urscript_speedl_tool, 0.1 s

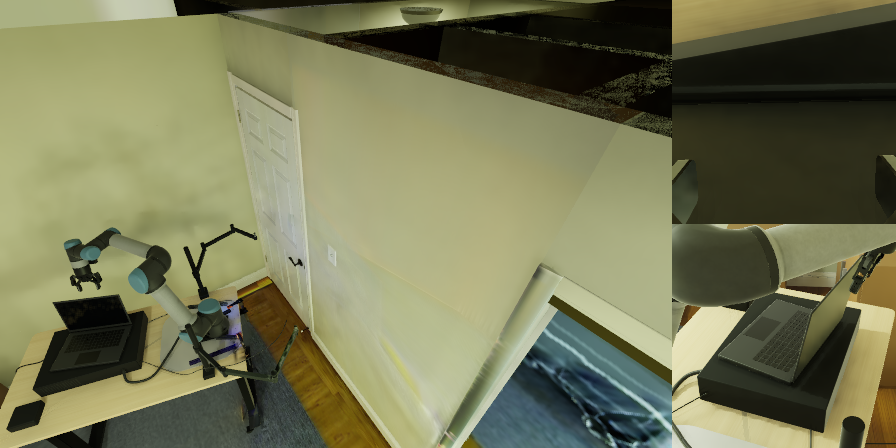R -1400 1433 1189, 5 95 -30, 98 1 18, 85. Camera 1686, 0 63 78, 100 0 0

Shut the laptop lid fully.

speedl(in_tool([0.004, 0.026, 0.056, 0.01, -0.28, 0.01]), a=5)
rq_move(0)
